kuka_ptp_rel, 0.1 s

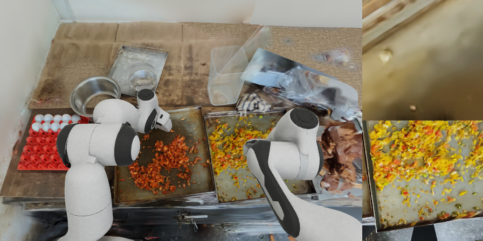R joints 0 -40 0 -158 1 119 45, 330 -267 319, 1 1 -100, 0 -100 -1, 78. L joints -1 40 -6 -114 8 154 56, 594 193 13, 1 0 -100, -40 -92 0, 10. Camera 2 20 1164, 48 3 -88, 4 -100 -1

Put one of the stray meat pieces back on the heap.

R: GRIP(78.0)
L: PTP_REL {A1 -0.06, A2 -2.56, A3 -0.27, A4 -2.10, A5 -0.27, A6 -0.35, A7 -0.23}
L: GRIP(5.4)
